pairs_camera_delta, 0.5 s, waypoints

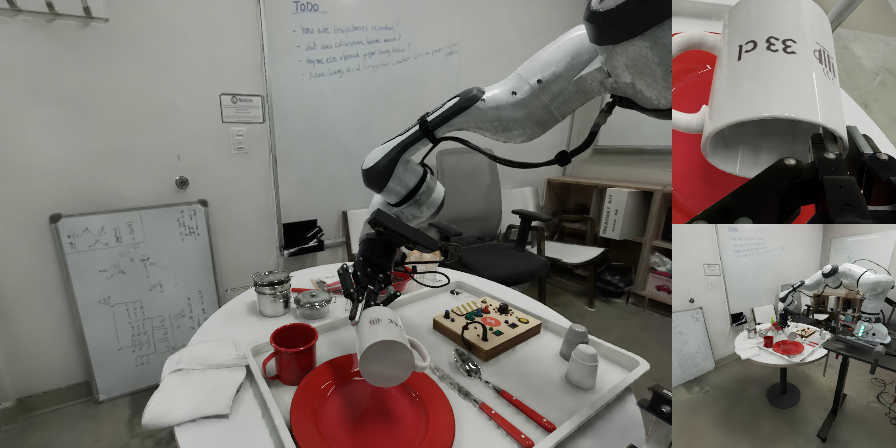R 40 164 557, -28 70 -65, -88 -46 -12, 7. Camera 445, -3 -97 -26

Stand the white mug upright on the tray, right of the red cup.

position x=-10 y=-26 z=+46 rotation rx=+32.1 ry=-0.9 rz=-0.6 grip=-7
